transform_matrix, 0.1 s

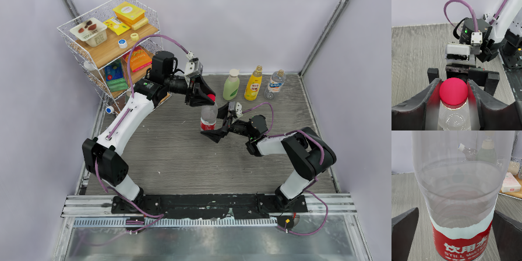R 284 5 212, 24 96 18, 97 -24 -2, 87. L 290 -7 370, -11 -98 -14, -99 11 1, 31. Camera -180 43 959, 50 1 -87, 0 -100 -1
right matrix: -0.026 0.971 0.237 0.284 -0.175 -0.238 0.955 0.005 0.984 -0.017 0.177 0.212; gripper: 0.087
left matrix: -0.010 -0.994 -0.106 0.290 -0.139 0.107 -0.984 -0.007 0.990 0.005 -0.139 0.370; gripper: 0.031

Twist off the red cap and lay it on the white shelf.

right matrix: 0.016 0.999 0.041 0.277 -0.054 -0.040 0.998 0.004 0.998 -0.018 0.054 0.213; gripper: 0.088
left matrix: -0.012 -0.994 -0.107 0.290 -0.138 0.107 -0.985 -0.007 0.990 0.003 -0.139 0.370; gripper: 0.000
